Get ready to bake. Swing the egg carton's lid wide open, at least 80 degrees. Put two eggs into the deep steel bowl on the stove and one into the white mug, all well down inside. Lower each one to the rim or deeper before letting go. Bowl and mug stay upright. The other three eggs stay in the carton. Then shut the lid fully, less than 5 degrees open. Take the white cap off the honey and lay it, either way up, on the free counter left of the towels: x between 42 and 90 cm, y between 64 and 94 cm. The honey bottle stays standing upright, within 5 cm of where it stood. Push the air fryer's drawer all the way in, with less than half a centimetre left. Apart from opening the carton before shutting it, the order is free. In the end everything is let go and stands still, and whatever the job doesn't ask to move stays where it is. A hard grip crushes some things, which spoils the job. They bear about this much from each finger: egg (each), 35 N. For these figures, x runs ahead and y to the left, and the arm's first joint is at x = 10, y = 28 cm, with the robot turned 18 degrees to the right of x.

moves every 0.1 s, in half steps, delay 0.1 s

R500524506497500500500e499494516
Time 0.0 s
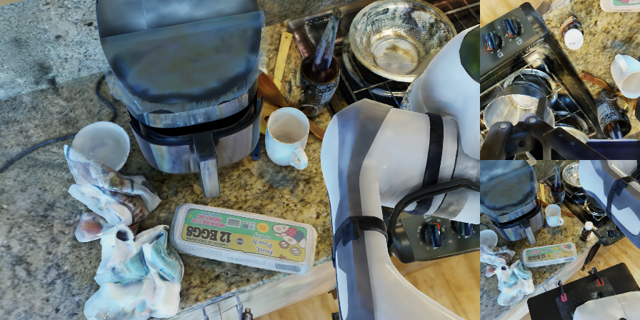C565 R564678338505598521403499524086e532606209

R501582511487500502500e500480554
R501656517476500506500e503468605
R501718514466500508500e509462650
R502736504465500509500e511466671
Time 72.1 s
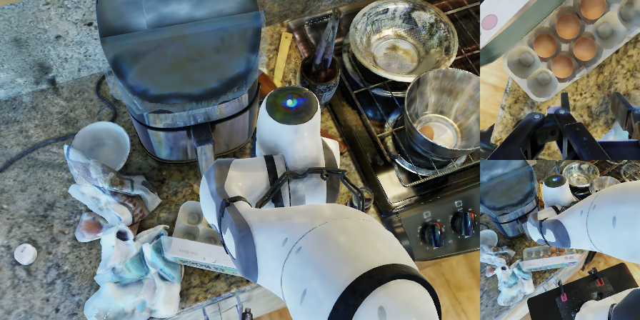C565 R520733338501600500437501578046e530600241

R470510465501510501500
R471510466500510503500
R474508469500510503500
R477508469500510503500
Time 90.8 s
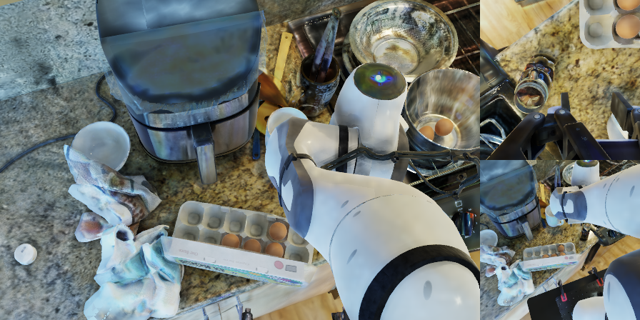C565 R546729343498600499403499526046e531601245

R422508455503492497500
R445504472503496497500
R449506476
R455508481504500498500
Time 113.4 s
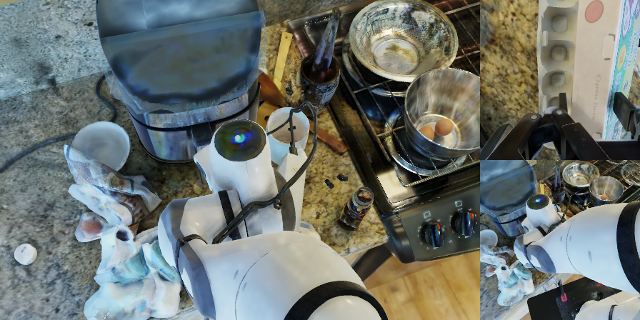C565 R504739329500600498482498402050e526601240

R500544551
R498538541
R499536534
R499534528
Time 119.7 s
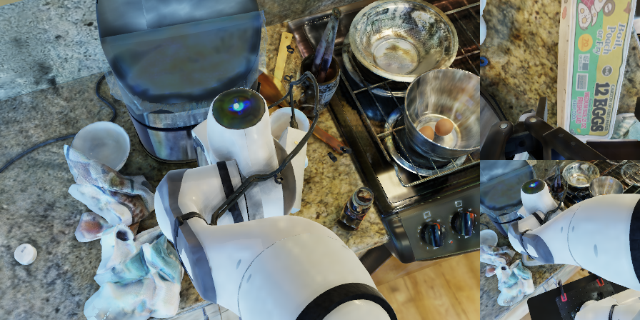C565 R504729335500600499483499401086e527600238

hold
hold
hold
hold
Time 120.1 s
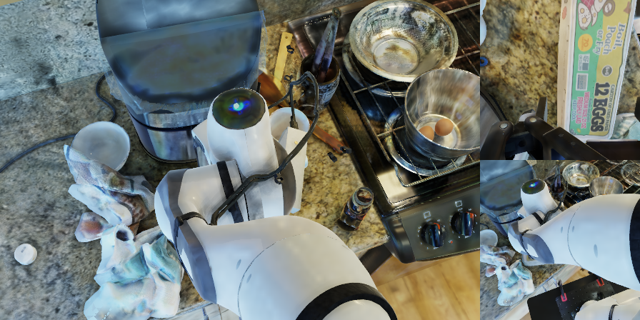C565 R504729335500600499483499401086e527600238

done
